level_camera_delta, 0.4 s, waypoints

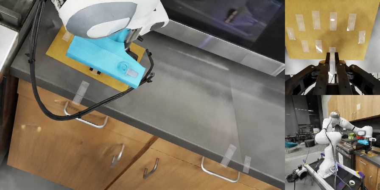R 161 832 469, -2 100 0, 94 2 -34, 13. Camera 1008, 27 86 43, 95 -30 0

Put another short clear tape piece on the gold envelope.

R505504508500502498487
